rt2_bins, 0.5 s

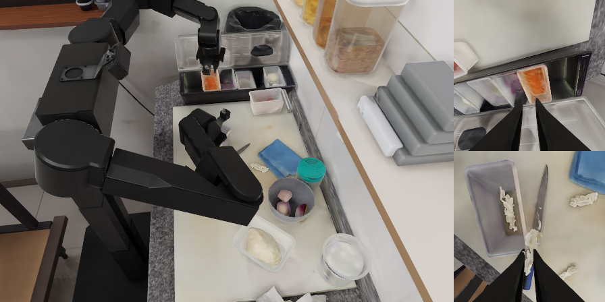R 301 63 117, 17 19 -97, 72 -69 -1, 12. L 330 415 180, 4 17 -98, -96 27 0, 19. Camera 266 -625 922, 7 64 -77, 99 -12 0

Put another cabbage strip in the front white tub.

0 121 166 135 127 131 152 242 128 128 128 128 128 128 205
